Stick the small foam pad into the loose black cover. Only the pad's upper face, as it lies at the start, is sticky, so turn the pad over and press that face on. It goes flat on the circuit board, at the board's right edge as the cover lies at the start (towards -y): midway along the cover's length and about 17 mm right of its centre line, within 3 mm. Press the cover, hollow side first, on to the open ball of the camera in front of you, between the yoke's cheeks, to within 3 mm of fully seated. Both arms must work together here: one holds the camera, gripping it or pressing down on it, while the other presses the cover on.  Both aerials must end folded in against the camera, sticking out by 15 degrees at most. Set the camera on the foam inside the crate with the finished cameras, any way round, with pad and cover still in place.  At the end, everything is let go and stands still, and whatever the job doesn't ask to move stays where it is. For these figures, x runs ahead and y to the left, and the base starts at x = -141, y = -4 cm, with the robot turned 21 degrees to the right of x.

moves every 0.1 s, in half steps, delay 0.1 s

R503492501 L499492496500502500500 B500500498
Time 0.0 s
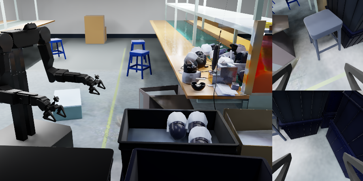C520 R380691640575554462463486408099e268666678 L431691768581555478465515407099e323665816

R503482501500498500500 L498482490499504498500
R508454505500494496500 L496458478497508497500
R514430508501494491500 L495436470494512496500
R518400502500492489500 L492408458491518493500
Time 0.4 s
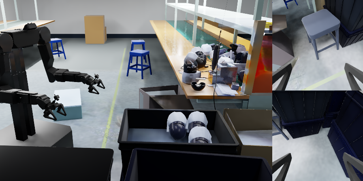C520 R380688642576555465465488407099e268665677 L429688766579556475462513408099e323665816

R523380504499488487500 L489394450490520491500
R525362499497488486500 L493376449491522487500
R523360500499490485500 L496368446491522487500
R523362500499490485500 L496368446491522487500
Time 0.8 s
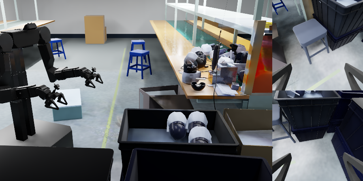C520 R384668646581553473473492404099e271664673 L426671756575553461450507414099e326665816

R523364504499488485500 L493370443489524489500
R522364502499490485500 L490374446491522488500
R520364501499490485500 L491374448491522487500
R521364505501488485500 L487376445489522489500
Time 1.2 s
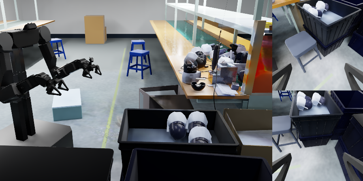C520 R388645649586548482482496402099e280661668 L423648745570547446438502422099e335663813

R518366502499490485500 L488378447491522488500
R518370502499490487500 L487378443489522489500
R517376504501490487500 L487384445489522489500
R515394501499494487500 L487402449490518491500
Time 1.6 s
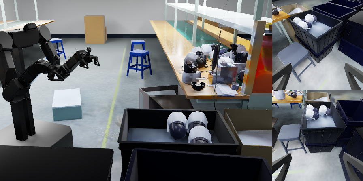C520 R393621652590543491491499400099e292656661 L421627736562541433427500432099e346659808

R511412500499494492500 L487418456493514492500
R506442500500496496500e522468463 L487444466494512496500
R505458496500498494500e507474463 L491458476494508496500
R499484498 L495478487497504497500
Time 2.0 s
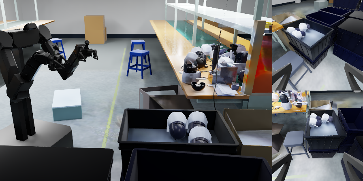C520 R394606651592538495494501400099e300650656 L419614729557535426421500439099e354655803

R499494503 L496488489e511494502
R499494503 L497490493e510494505
R499494503 L496490495
R501494502 L500490500
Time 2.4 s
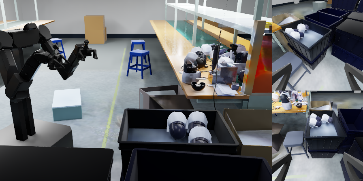C520 R394606651592538495494501400099e300649654 L418613727556535425420499440099e355655802

R501496502 L500490500
R500496500 L500494500
hold
hold
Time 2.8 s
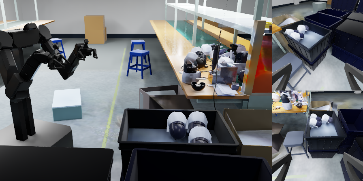C520 R394605652593538495495501400099e300649654 L418612727556535425420499440099e356654802

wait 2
B505501503
B510501505
B515502507
B519502507
